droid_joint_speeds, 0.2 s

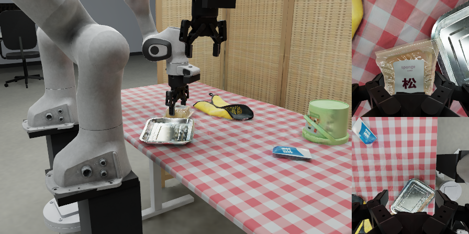R joints 1 -40 0 -155 1 112 46, 319 -241 302, -4 1 -100, -100 0 4, 85. L joints -11 17 -8 -146 6 163 -10, 419 88 27, -1 -1 -100, -87 -50 1, 85. Camera -236 -1075 444, 46 83 -31, 87 -49 -1

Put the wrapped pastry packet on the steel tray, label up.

[0.00, 0.00, 0.00, 0.00, 0.00, 0.00, 0.00, 0.00, 0.01, 0.01, -0.01, 0.00, 0.01, 0.01, 0.00, 0.11]
